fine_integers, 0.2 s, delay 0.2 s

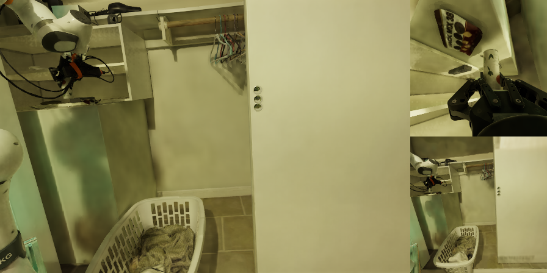R 530 -322 912, 79 10 -60, -14 99 -1, 41. Camera -591 -78 833, 70 -68 -22, -71 -70 -9
52976,-32246,91235,-1636,22069,631,4103

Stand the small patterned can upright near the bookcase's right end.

53130,-32367,94679,-1598,22261,865,143
